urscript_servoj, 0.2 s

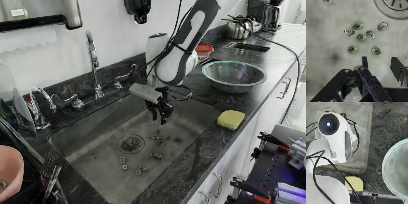R joints -7 32 9 -121 -5 152 103, 569 35 78, -1 3 -100, 99 -15 -1, 40. Camera 193 590 572, 50 -69 -52, -82 -57 -3
servoj([-0.1142, 0.5613, 0.1606, -2.1110, -0.0949, 2.6558, 1.7999])
rq_move(137)

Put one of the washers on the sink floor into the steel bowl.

servoj([-0.0617, 0.6267, 0.1141, -2.0675, -0.1358, 2.6906, 1.8554])
rq_move(134)
